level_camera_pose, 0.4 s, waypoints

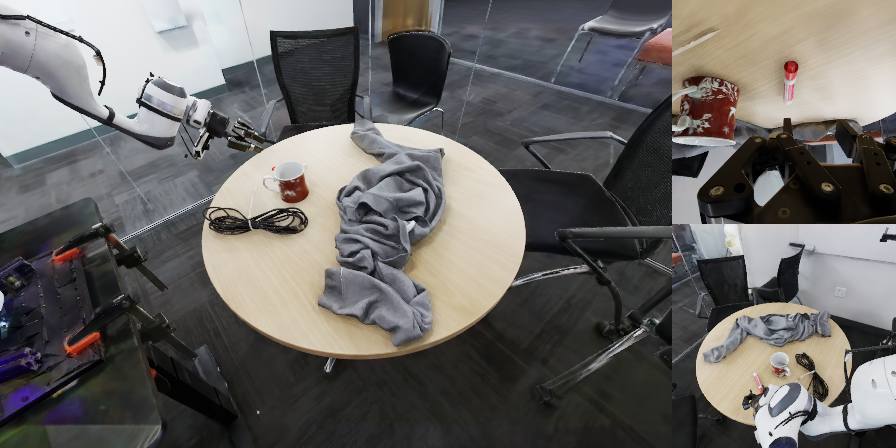R -296 499 851, 79 61 2, -2 -1 100, 49. Camera 595, -6 73 68, 100 9 0
R426625463579561502498499600049

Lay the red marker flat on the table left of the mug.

R423621458577564499500501600049
